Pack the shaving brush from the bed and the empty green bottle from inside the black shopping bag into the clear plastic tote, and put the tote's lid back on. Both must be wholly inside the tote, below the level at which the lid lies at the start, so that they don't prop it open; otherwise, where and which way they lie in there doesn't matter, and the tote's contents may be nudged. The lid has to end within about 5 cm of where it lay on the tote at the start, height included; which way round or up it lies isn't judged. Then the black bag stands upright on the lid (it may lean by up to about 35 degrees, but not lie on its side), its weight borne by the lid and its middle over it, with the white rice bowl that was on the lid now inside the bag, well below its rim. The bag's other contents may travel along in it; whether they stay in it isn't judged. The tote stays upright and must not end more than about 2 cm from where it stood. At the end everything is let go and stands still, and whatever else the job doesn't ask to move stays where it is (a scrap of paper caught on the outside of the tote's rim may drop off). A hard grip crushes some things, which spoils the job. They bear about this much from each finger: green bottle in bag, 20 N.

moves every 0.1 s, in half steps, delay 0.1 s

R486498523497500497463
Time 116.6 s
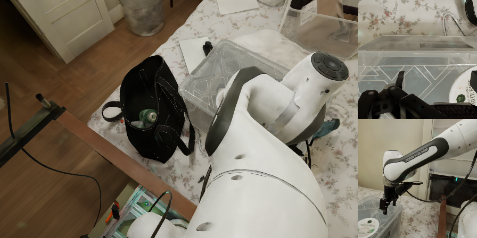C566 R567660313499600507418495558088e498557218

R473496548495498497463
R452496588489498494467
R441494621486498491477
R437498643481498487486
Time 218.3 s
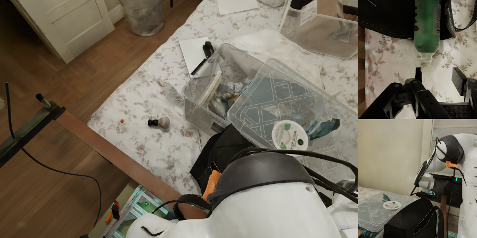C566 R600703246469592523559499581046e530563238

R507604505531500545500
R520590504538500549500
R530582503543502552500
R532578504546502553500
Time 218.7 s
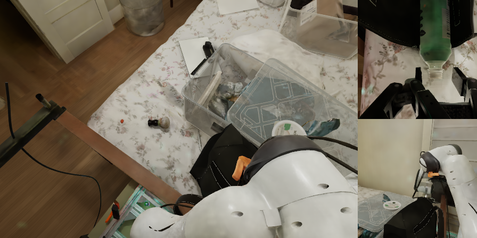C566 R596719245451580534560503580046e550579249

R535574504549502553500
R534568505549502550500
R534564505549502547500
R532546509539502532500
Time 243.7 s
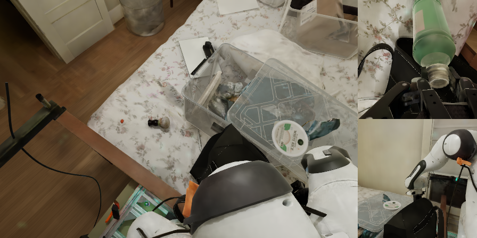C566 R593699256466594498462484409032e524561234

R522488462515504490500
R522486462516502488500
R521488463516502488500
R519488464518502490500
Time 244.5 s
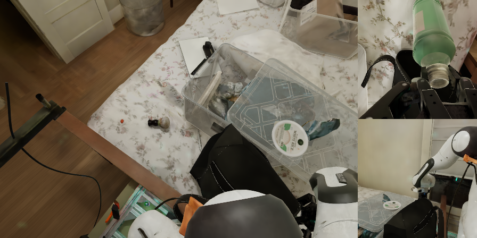C566 R597697247476597508457496410032e521559226

R504500499506498500500
R506500498
R506500498
R506500498
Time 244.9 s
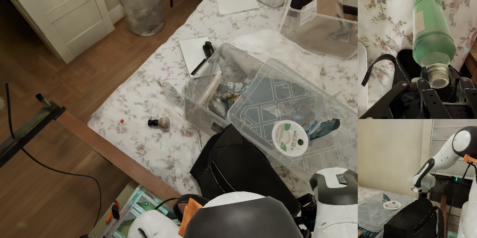C566 R597697248476597509458497409032e520559226

R504500499
hold
hold
hold
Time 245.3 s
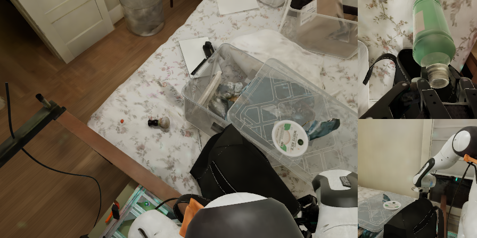C566 R598697247476596511458499409032e520559226

hold
R509474498499504498500
R513450497499510498500
R523406496497528500500
R524370495497544503500
R524340497497560503500
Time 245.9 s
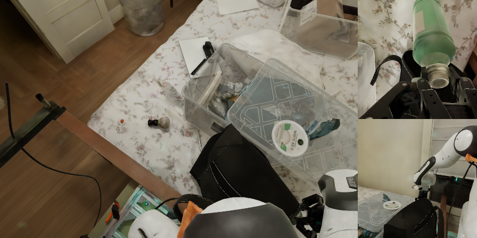C566 R601691248478597513452500413032e518559223

R523326501497570503500
R516324512497576503500
R514328522495578504500
R508338536494578502500
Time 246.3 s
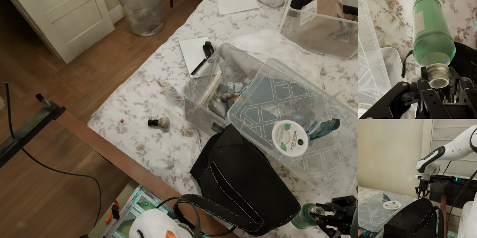C566 R607668250483596522425502434032e510558214

R505344546493578504500
R502356560493574504500
R497362569493572504500
R493374583493568504500
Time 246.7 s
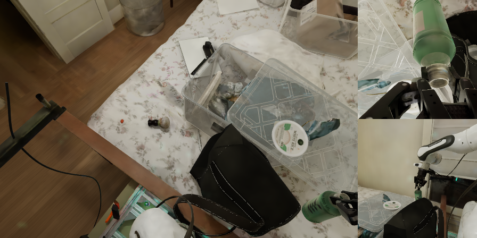C566 R610644259493596528406503466032e502558208

R488382593493566504500
R485394604494564505500
R483402611494562505500
R481410618494558508500
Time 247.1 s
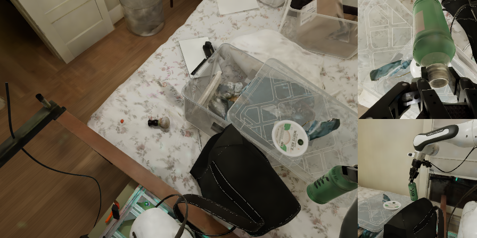C566 R610626275502596529400503497032e498558208

R481416623494556508500
R481424631494554508500
R482432638494552508500
R484442642492550509500
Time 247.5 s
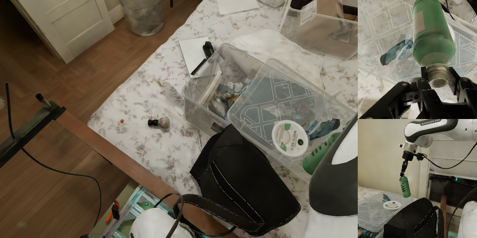C566 R606613294508596528403502522032e498558213

R483446645492550509500
R485454646491550508500
R486458648491550508500
R486466648490550506500
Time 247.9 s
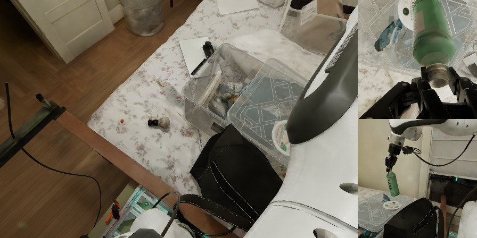C566 R601604316511596527410498543032e502557221

R489472648488550505500
R487484649489550502500
R487492652489552499500
R486506654490552498500
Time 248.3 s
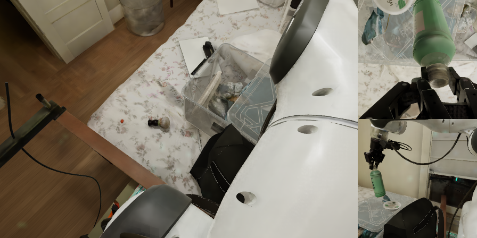C566 R596599338514596524421496562032e509558233

R484514655490552495500
R483528653492552494500
R482540652495552491500
R480554648496550490500
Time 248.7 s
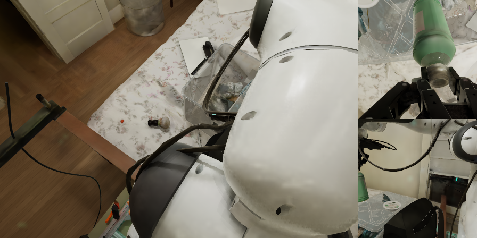C566 R591602361519596520437497577032e516562247

R478566645498550489500
R477578637501548486500
R477586635503548482500
R479590622504544480500
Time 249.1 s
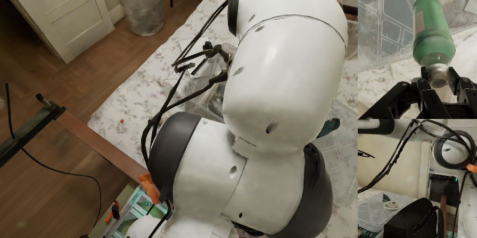C566 R585612381526595514455499589032e519569262

R483590614508540479500
R491580596508534479500
R495570579507528481500
R504542553505520485500
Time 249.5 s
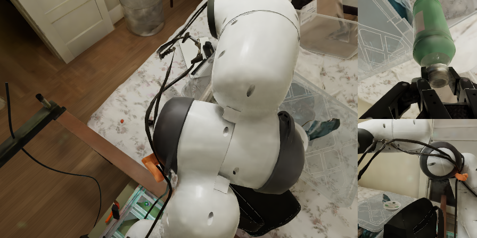C566 R580626395534593511470499595032e519576273

R508518533504514489500
R513500521502510490500
R513492512502508490500
R511494509502506490500
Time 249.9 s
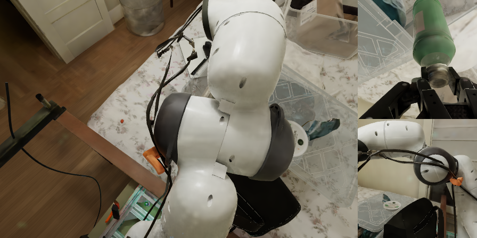C566 R579630399537592511475498597032e519579277

R508498509501506492500
R504502510500504494500
R502504509
R503504503
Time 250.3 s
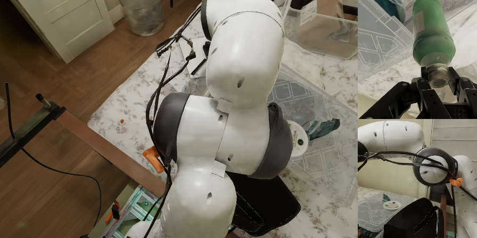C566 R580629400540591511477498597032e519580278

hold
hold
hold
hold
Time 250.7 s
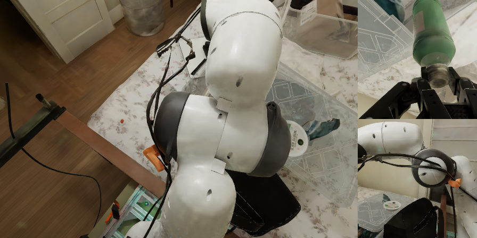C566 R580630401541591511477499597032e519581279

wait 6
R499528498500494497500
R499556498500486494500
R500600500502478490500
R500632494504472489500
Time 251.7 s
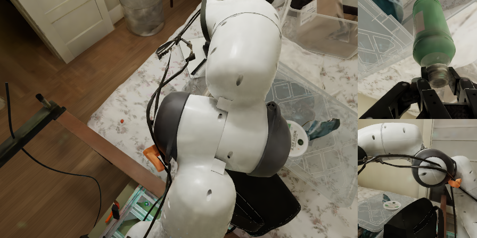C566 R581634402542590512475498597032e519581278

R500650484504474489500
R499654477502478490500
R495652473502486496500
R493648477503492497500
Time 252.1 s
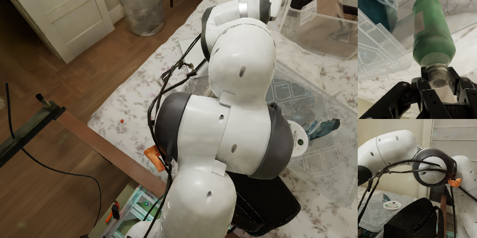C566 R581656404545588518463500593032e519580278

R494644484
R496644490
R496634495
R496622498
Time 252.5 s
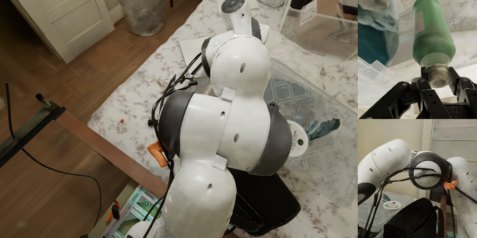C566 R581675401545587519461500592032e520582280

R496602501
R496586501
R498568501
R498558501
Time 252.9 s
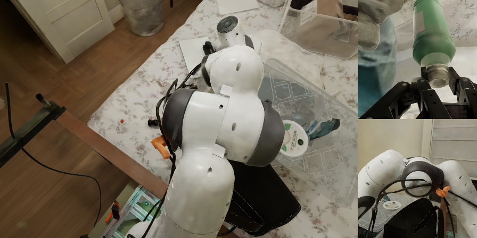C566 R581692401545588519461500592032e521588285

R498538501
R498522501
R498510501
hold
